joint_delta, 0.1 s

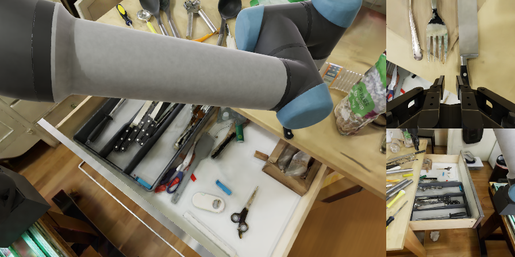R joints -221 -44 66 -112 -91 -74, 668 -402 283, -1 -1 -100, 55 -83 0, 19. Camera 241 -459 833, 35 29 -89, 65 -76 0

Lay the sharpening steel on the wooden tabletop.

R516441624435506572499
